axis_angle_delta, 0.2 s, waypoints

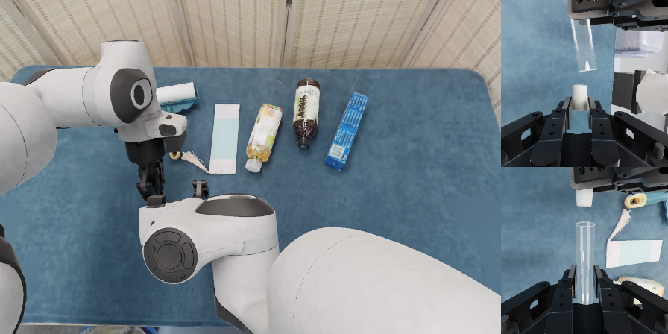R 436 101 130, 45 2 -89, 89 5 46, 19. L 444 205 125, -66 -10 -74, -74 -4 67, 18. Camera 222 -7 858, 39 2 -92, 4 -100 0

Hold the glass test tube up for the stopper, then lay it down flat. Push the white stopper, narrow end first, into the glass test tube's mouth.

right position: 0.0 0.0 0.0; gripper: 0.0
left position: -0.2 0.0 0.2; rotation: -0.23 -0.91 -0.34 0.3; gripper: 0.0
